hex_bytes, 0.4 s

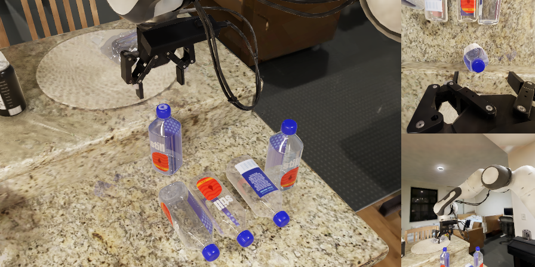R -81 515 700, 0 100 -1, -86 0 -52, 87. Camera 741, 0 67 74, 100 0 0

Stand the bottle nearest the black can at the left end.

7F47F59FD7F981480B600
